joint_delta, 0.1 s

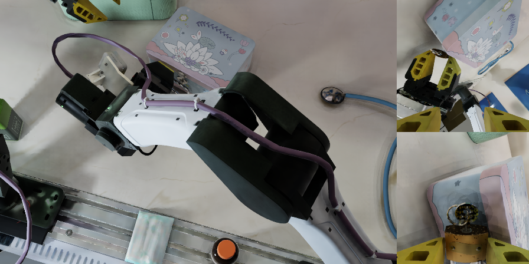R joints 73 134 90 -24 61 -5, 284 113 48, 88 -7 -46, 40 -39 83, 29. L joints 6 112 89 -83 50 -23, 330 210 161, -9 -78 -62, 64 -53 56, 32. Camera -92 -70 701, 40 11 -91, 28 -96 0

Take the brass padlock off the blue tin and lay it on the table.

R504480456522521502471 L500500500500500500501
